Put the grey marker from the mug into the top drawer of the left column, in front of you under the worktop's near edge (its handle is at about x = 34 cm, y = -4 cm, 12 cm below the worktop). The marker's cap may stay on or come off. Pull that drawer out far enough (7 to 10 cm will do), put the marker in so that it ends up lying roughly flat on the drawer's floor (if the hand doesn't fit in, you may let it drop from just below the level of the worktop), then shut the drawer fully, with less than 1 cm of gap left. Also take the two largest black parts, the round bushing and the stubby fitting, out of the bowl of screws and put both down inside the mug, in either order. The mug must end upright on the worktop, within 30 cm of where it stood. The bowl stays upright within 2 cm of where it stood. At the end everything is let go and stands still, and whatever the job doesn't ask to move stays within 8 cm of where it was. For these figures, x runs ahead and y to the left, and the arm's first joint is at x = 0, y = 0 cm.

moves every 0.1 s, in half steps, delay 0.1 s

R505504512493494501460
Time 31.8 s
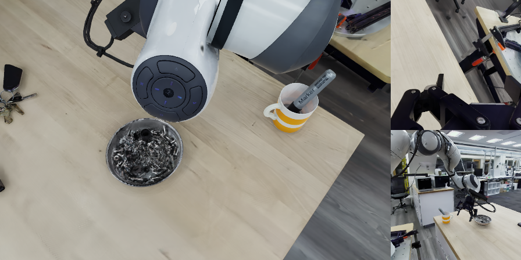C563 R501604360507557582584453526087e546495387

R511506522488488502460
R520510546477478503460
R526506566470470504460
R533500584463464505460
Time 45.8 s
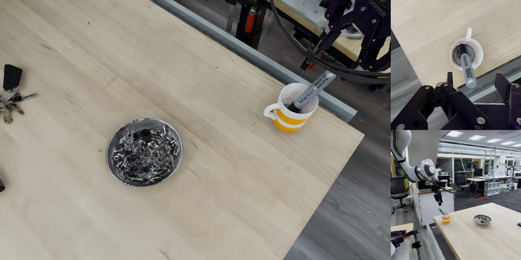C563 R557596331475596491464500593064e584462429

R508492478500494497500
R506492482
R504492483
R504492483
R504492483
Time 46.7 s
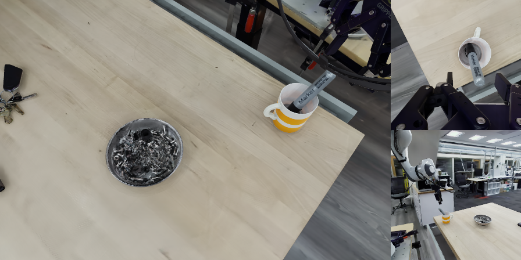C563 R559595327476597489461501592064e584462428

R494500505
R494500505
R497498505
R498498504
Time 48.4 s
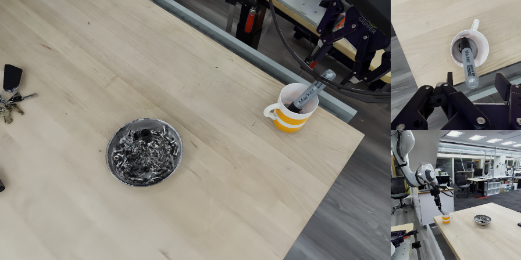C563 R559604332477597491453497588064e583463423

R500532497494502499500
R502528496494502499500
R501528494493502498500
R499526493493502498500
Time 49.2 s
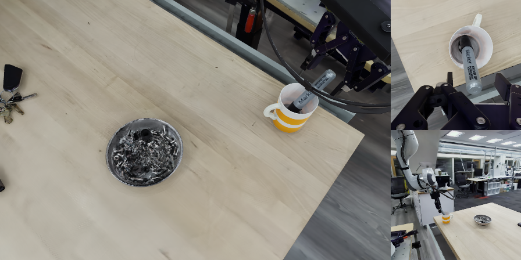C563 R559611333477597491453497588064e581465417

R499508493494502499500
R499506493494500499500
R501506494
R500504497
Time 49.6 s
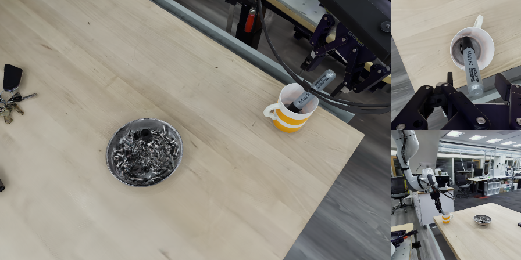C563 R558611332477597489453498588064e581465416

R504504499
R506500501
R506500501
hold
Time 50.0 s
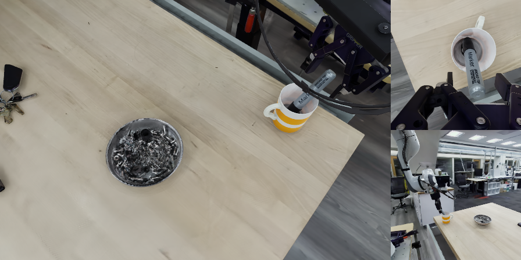C563 R558612332477597488453499588064e580465416

hold
hold
hold
hold
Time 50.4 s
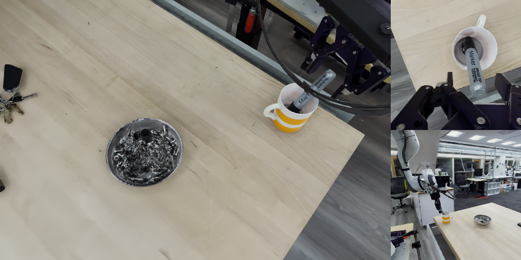C563 R559612332477597488453499588064e580465416

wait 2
R500498503500500500460
R500498503500500500460
R500498503500500500460
R500498503500500500460
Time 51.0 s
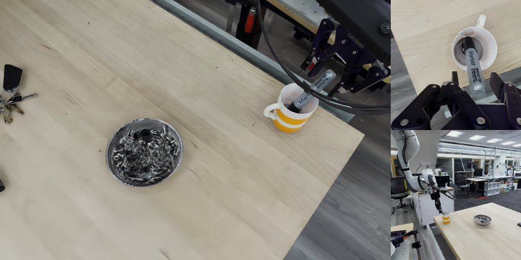C563 R559612332477597488453499588051e580465416

R500498503500500500460
R500498503500500500469
R500498503500500500478
R500498503500500500478
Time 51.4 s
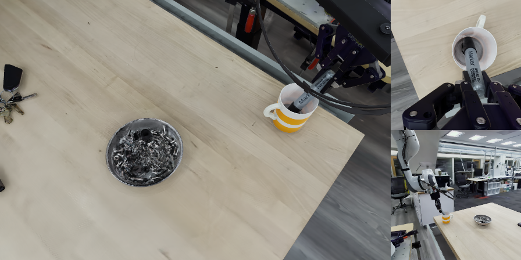C563 R559612332477597488453499588021e580465416

R500498503500500500478
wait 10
R504486502
R509472505
R523440512
R535410520
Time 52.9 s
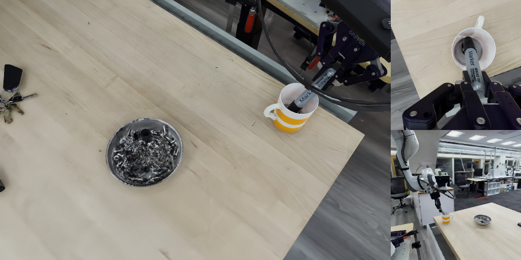C563 R559610332477596488453500588021e581465419

R546386527
R551372533
R534382545501506502490
R516398554503514500490
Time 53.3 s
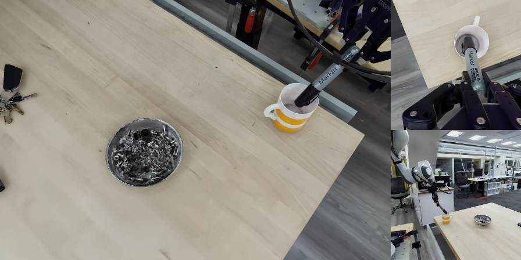C563 R563598333477596488454500589021e585462431

R487442565503524500490
R468478571503534500490
R454508574503542500490
R446522573501546502490
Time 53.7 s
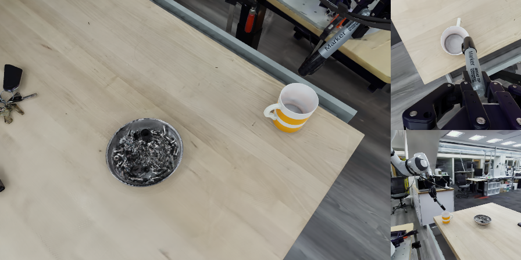C563 R562586342474596491464499593021e588462448

R442524571501548502490
R439522568501548504490
R438518566501548504490
R435516566502548506490
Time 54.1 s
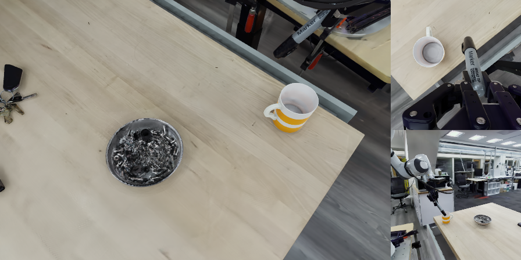C563 R555590352473596497487499599021e589462451

R435516566502548506490
R435516566501548507490
R435518566501548507490
R435518566501548507490
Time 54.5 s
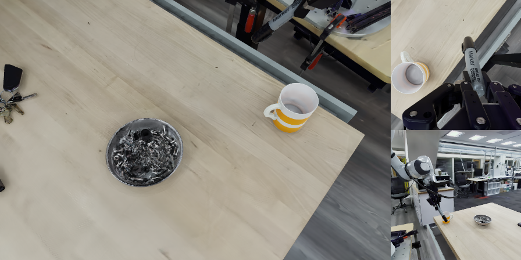C563 R546593362472596504511499599021e591462451

R435518566501546504490
R434518565501546504490
R434522565502546506490
R436526563502546506490
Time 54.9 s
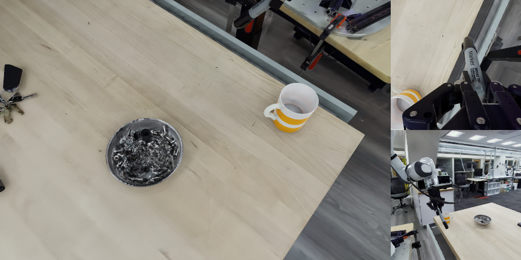C563 R537596372473596511534499594021e591462451

R437538559502544506490
R441546554502542506490
R446562544502538506490
R452574537499534506490
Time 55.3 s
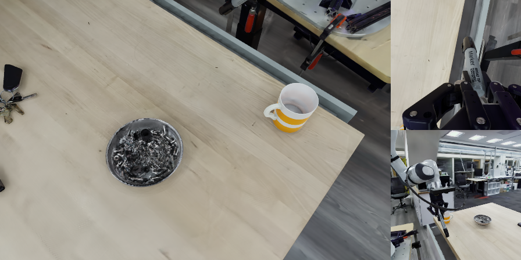C563 R530599380473595517551499586021e591462449

R463586525501526504490
R473596514501520504490
R483602504501512504490
R489604493500506503490
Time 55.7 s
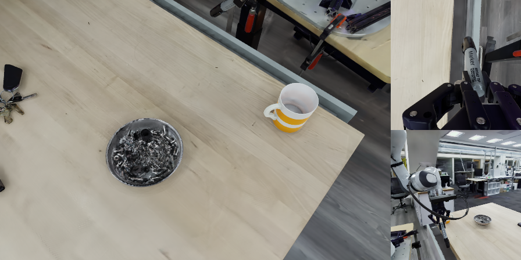C563 R525610387471593521563502577021e584462438

R490606485500504503490
R489606480
R488606479498504501490
R488600479498504501490
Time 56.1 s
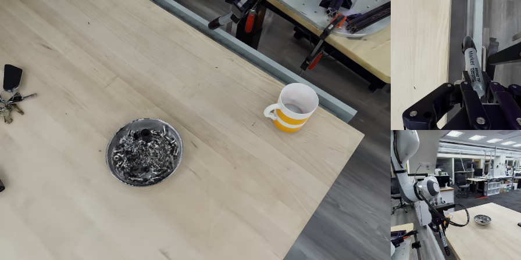C563 R525621388469593522564504577021e573463427

R489586480
R489576483497502500490
R489566483
R490558485494502499490
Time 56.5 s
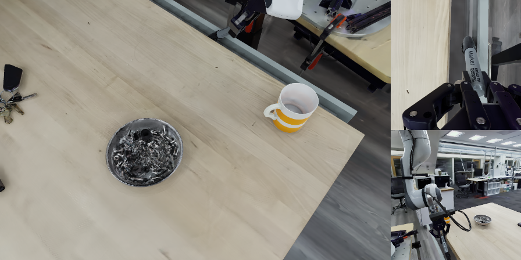C563 R524633388467592521564505576021e562469415

R492550484
R493542485
R494538484497500500490
R496536485
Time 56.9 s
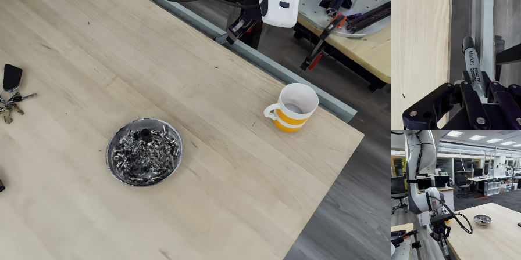C563 R523637387467592520565506576021e558472411

R496536485496500501490
R497536487
R497530487
R498526488
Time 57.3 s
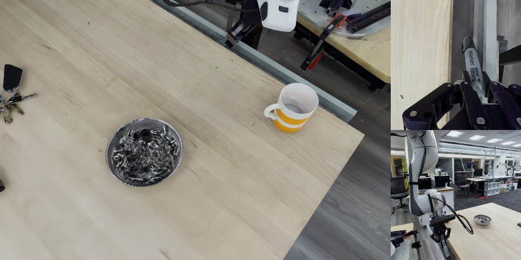C563 R523640387466592519564508576021e555474408

R497520487
R498518488
R498516488499500498514
R498516488499500498507
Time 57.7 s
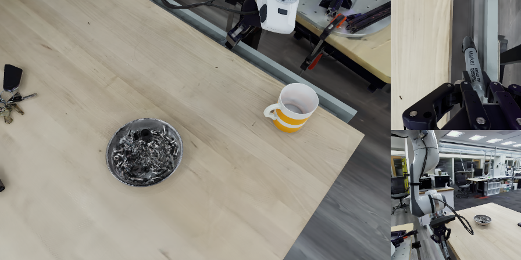C563 R523641387466592519565508576021e554475407

R498514491499500498507
R499512493
R500508497
hold
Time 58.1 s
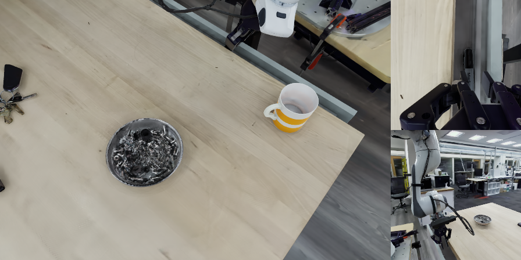C563 R523643385466592519565508576028e553476406

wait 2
R500496500
R500496500
R500496500
R500496500
R500496500
R500496500
R500496500
R500496500
R500496500
R501496502
R501496502
R501496502
R503498503
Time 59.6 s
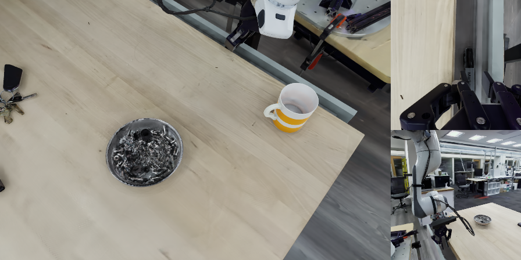C563 R523643385467592518565508576028e553477405

R503498503
R503498503
R503498503
hold
hold
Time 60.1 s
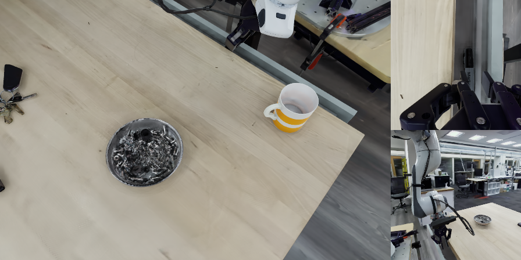C563 R523643385467592518565508576028e553477405

hold
hold
hold
R501488504498500504471
R505476509495500509471
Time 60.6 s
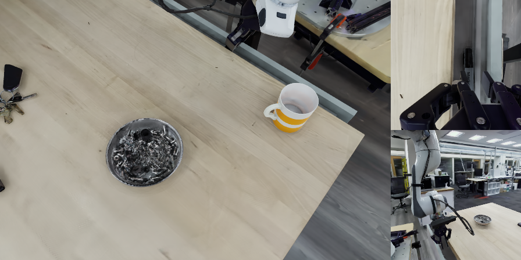C563 R523643385467592518565508576028e553476406

R520474528490502513474
R534474545489502515484
R544480560488502517495
R546486566488502517500
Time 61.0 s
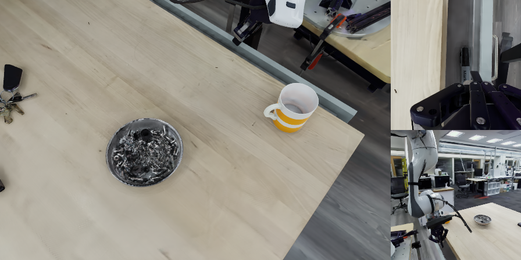C563 R527641389463592514564514576000e556474408

R544496562487502519500
R543504558487502519500
R529528536484502521500
R517552517482502520500
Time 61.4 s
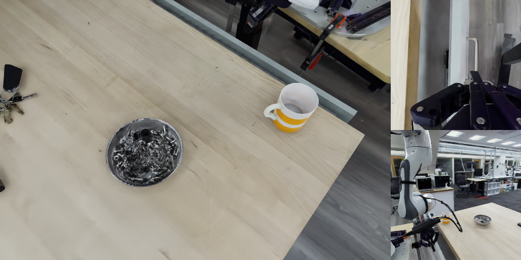C563 R534641400457590509563523574000e558472409

R502570496481502521500
R493586482481502518500
R486576467481502515500
R477560454483502511500
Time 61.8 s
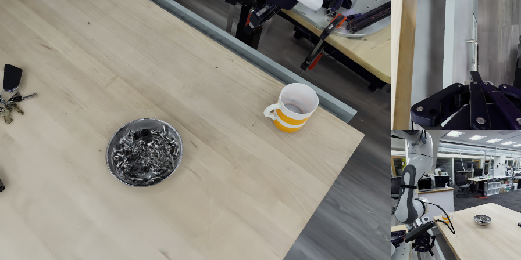C563 R534646401447585502560536571000e555477403

R469542443483502511500
R461526437482502512500
R459518435481500515500
R457514432480500517500
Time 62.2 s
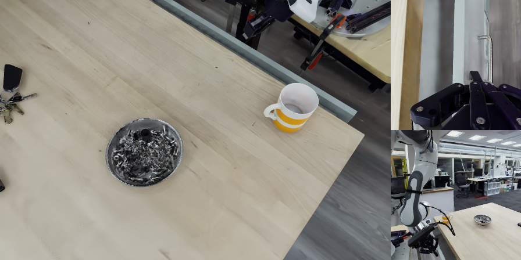C563 R530650396442581497558544568000e551482397

R451512424478500518500
R448510421478500518500
R454508429481498515500
R461508434485498513500
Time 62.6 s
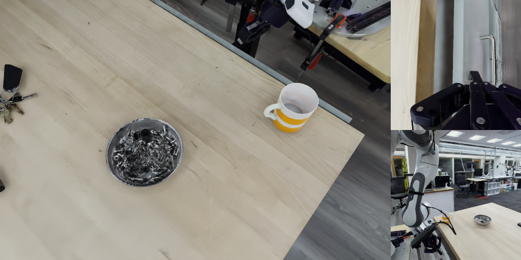C563 R525650391436577492556553564000e551484395

R469508443488498510500
R477510454489498506500
R481512458491498505500
R483512460491498505500e496520480
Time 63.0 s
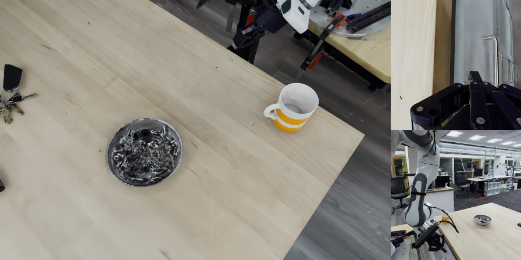C563 R521650386434574489553557562000e550485395

R483512460491500505500e496520480
R481512458491498505500
R477512457492498506500
R477512459494498505500
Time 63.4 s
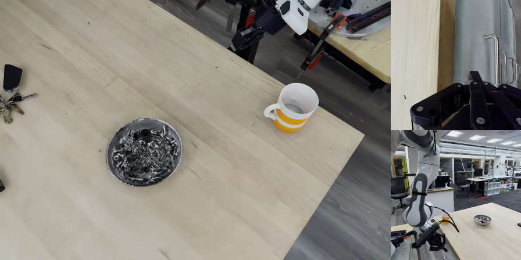C563 R521650385433573488553558561000e551485394

R481512464494498505500
R485512469495498504500
R487512472495498504500
R490514475
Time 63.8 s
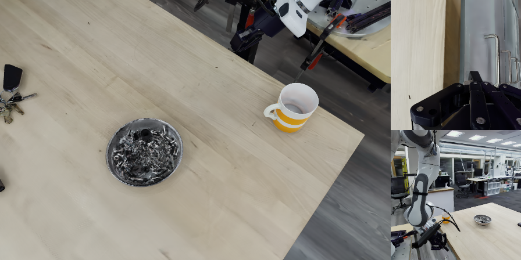C563 R519649383432573487552559561000e551485394

R488514476
R489514478
R493512482
R497508490
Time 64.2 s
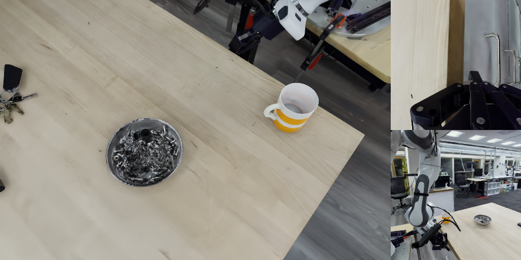C563 R518650381431572486551561561000e550486393

R496504493
R496498493
R496496493
R495494494
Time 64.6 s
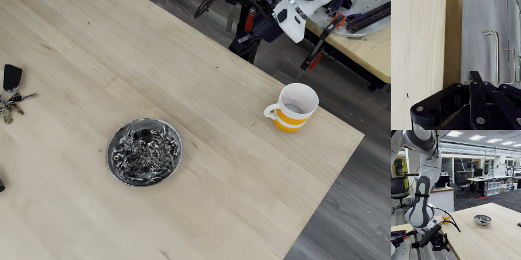C563 R518652381432572486552561560000e550488392

R495494494
R495494494
R495494494
R495494494
R495494494
R495494494
R504492505
R514488517
R530458527507498489500
R543428537516498479500
R550392539526498466500
R547360544532498461500
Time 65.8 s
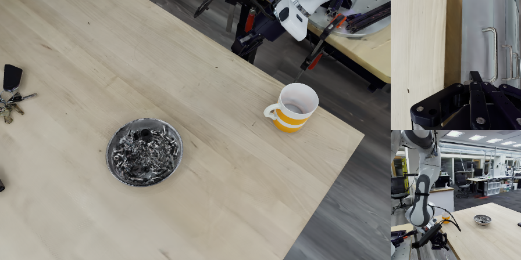C563 R520651380434574486553559562000e551486393

R520344515527506457537
R499344483520512455537
R482362453512516454535
R471380430505516452525e561452600
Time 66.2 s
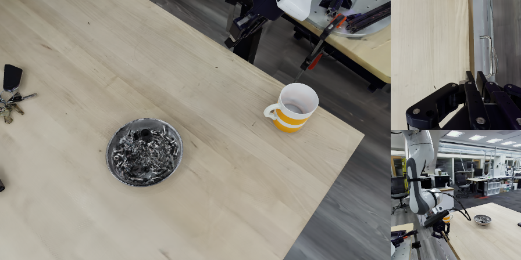C563 R520632379450586501564537567017e562471411

R469400425500516456515e549468569
R464414418497514458506e537480545
R456424415494514461500
R454432413494514464500
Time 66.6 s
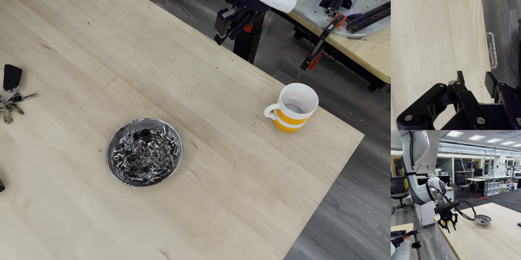C563 R515621370463593508575524562037e567466419

R455446410492514468500
R454458416494512474500
R455476423495512478500
R456494430495512481500
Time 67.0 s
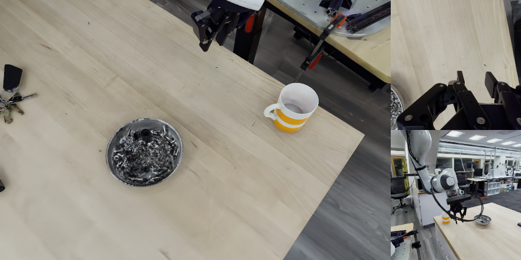C563 R507612356476597507582516555037e567466419

R453510433496514483500
R450516433496514483500
R448518431494514484500
R447518430494514484500
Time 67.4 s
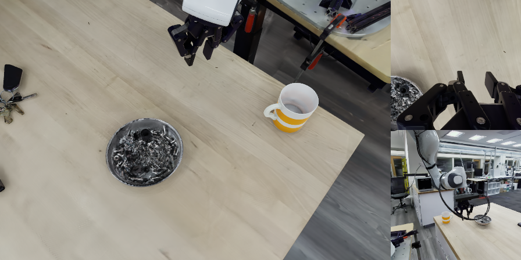C563 R501610347482598507586513549037e563469414

R449516428494514484500
R447514427494516484500
R448514424493516485500
R448514424493514485500
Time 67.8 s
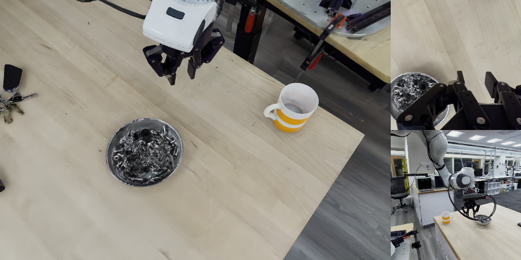C563 R492612335488599506591509540037e556475406

R448514424492514484500
R450514427492514484500
R463510445493512485500
R466510453494510487500
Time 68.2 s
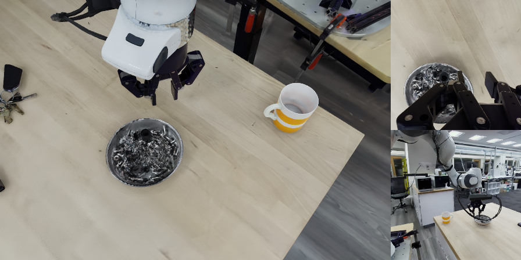C563 R485613325492600504594506533037e549482400

R474508459493508488500
R478504461493508488500
R482504466494508489500
R486502473494506489500
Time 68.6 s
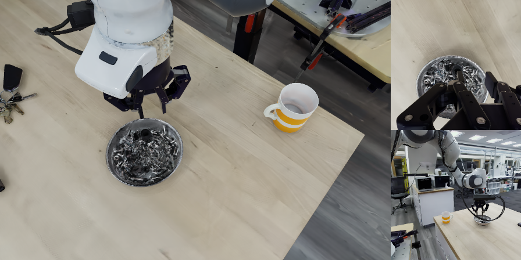C563 R480614319495600504595504530037e545487397

R489502478494506489500
R492502481494506489500
R493502482494506489500
R493500482494506489500
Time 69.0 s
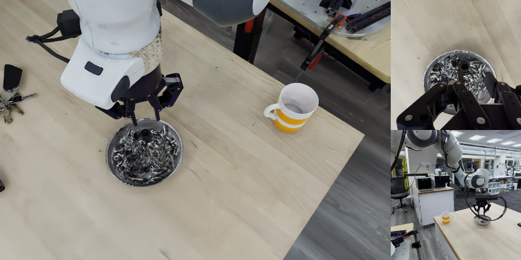C563 R478615315496600503596503528037e543490395

R493500482494508489500
R495500488494506492500
R498500491494506492500
R503500497494504492500
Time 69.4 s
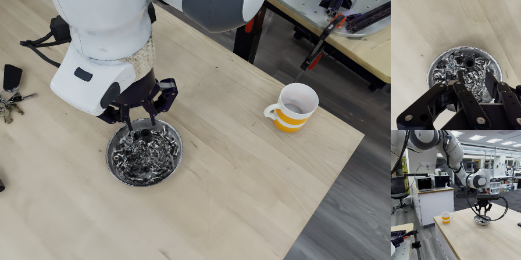C563 R476615313497600503596502527037e542492394

R504498499495504491500
R507498499496504493500
R507498499496504493500
R504498499495502494500
